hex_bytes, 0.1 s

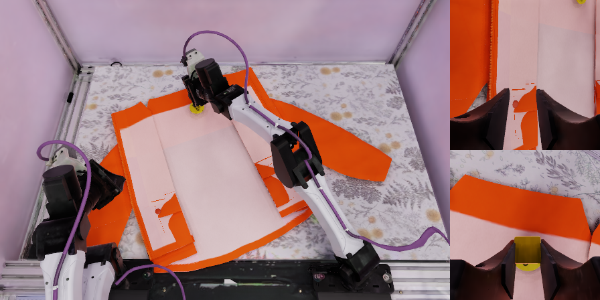R -115 882 725, -52 51 68, 80 1 60, 26. L -289 791 370, 5 58 81, 79 -52 32, 30. Camera 971, -1 86 50, 100 2 0

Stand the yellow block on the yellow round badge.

7E97FC816800800800D78800800800800800800A6B
